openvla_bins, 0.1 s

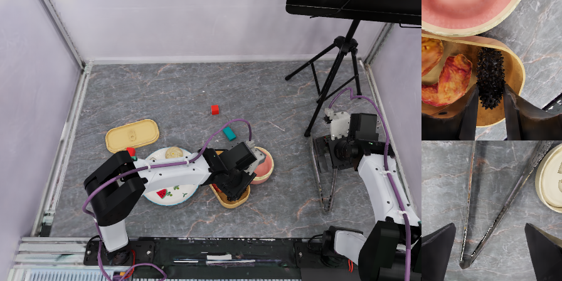R 370 62 954, -2 0 100, 97 -23 2, 84. L 76 160 974, 40 30 87, 68 54 -50, 27. Camera 969, -3 -49 -87

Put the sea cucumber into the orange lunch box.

128 128 128 128 128 128 255 128 128 128 128 128 128 0
